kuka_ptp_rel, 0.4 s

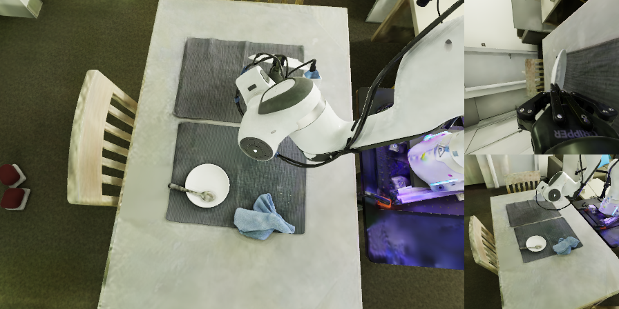R joints 22 24 -22 -120 -58 109 46, 513 -205 203, -18 -88 -44, 6 44 -90, 5. Camera 607 247 838, 2 -27 -96, -100 -8 0

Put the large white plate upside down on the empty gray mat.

PTP_REL {A1 0.39, A2 6.72, A3 -0.89, A4 1.38, A5 -1.50, A6 0.03, A7 4.40}
GRIP(0.0)
